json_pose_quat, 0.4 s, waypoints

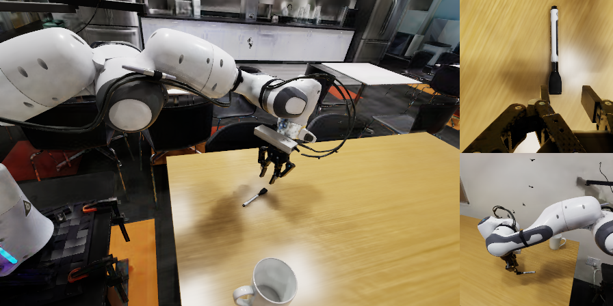R 716 8 66, -28 -12 -95, -39 92 0, 41. Camera 350 -480 578, 33 74 -58, 94 -34 9
{"arm": {"position": [0.716, 0.008, 0.066], "rotation": [0.152, 0.196, -0.968, 0.031], "gripper": 0.041}}

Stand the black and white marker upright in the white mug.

{"arm": {"position": [0.704, -0.001, 0.014], "rotation": [0.128, 0.207, -0.970, 0.028], "gripper": 0.040}}
